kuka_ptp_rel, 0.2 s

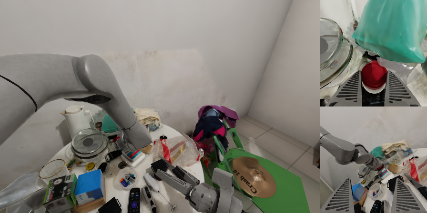R joints -102 -16 6 -143 42 -27 29, 347 -10 183, 67 73 -13, 54 -59 -61, 119. L joints -54 -3 160 -96 156 -55 32, 633 280 55, 56 52 -64, 68 -73 0, 70. Base. Camera 42 23 642, 87 0 -50, 0 -100 -1

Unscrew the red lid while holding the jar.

R: GRIP(118.9)
L: PTP_REL {A1 -1.12, A2 0.01, A3 -0.26, A4 -1.69, A5 -0.35, A6 -0.18, A7 -0.01}
L: GRIP(63.1)
